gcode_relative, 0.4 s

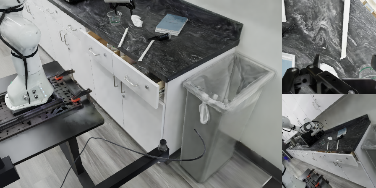R 611 173 153, 23 12 -96, -69 72 -7, 87. Camera -127 -1060 762, 43 63 -65, 82 -57 0

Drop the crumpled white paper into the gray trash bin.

G91 G1 X77.4 Y56.8 Z-29.8 A-4.9 B-2.8 C14.3 S86.6
